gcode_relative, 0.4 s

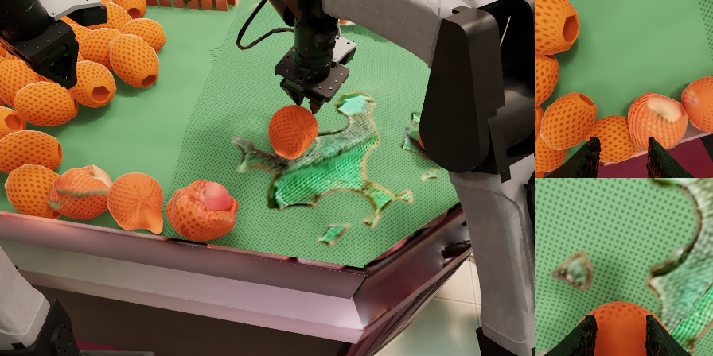R 429 -50 107, 22 0 -98, -54 -83 -12, 32. L 362 316 223, 17 2 -99, -59 -80 -12, 32. Camera -84 -8 559, 61 4 -79, 3 -100 -3

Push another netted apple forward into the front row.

T1 G91 G1 X-38.1 Y26.3 Z10.3 A0.0 B-0.1 C-0.1 S31.6
T2 G91 G1 X0.0 Y0.0 Z0.0 A0.0 B0.0 C0.0 S31.9
